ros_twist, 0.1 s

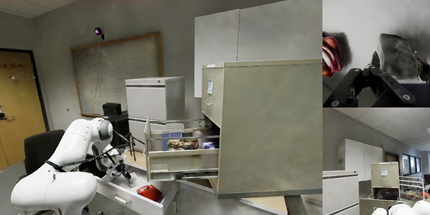R 586 278 -98, 26 -44 -86, 36 87 -34, 59. Camera -180 -550 739, 82 53 -22, 54 -84 -4

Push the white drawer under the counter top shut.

twist: {linear: {x: -0.032, y: 0.054, z: 0.113}, angular: {x: 0.00, y: 0.00, z: 0.00}}
gripper: {position: 0.058}
